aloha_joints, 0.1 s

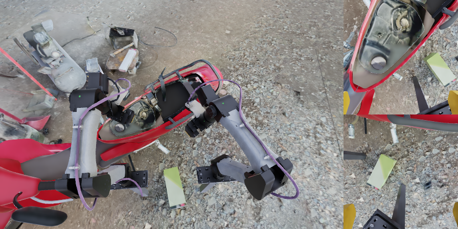R joints 22 61 65 -76 -8 -14, 181 -131 796, 22 24 -94, 62 -78 -5, 93. L joints -1 68 85 -84 5 26, 229 209 869, 38 -10 -92, -46 -88 -10, 93. Camera -167 -9 1467, 52 -1 -85, -6 -100 -3
[-0.025, 1.184, 1.478, -1.468, 0.091, 0.457, 1.00, 0.389, 1.064, 1.130, -1.328, -0.136, -0.251, 1.00]

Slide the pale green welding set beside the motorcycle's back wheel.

[-0.111, 1.136, 1.436, -1.471, 0.096, 0.525, 1.00, 0.539, 1.016, 1.015, -1.253, -0.156, -0.229, 1.00]
